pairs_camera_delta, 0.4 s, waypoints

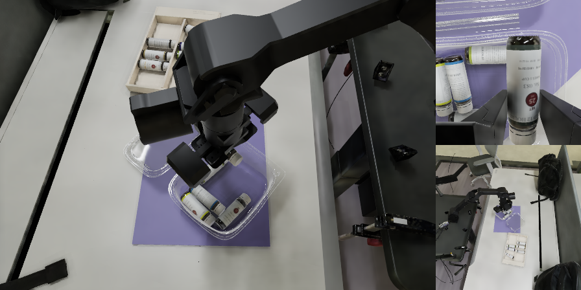R 13 8 515, 5 34 94, 73 -66 20, 22. Camera 577, -2 -45 -89

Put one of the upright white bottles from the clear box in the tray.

position x=+1 y=+0 z=+0 rotation rx=-1.4 ry=-12.9 rz=-35.3 grip=-5
